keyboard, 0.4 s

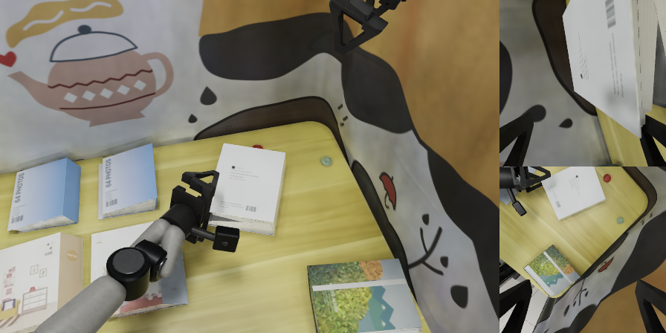R 141 327 489, -20 97 13, 55 0 83, 89. L -79 701 491, 43 35 83, -22 93 -28, 89. Camera 791, 0 78 62, 100 0 0

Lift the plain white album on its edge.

L> d9 r7 w4 i9 e5 l5
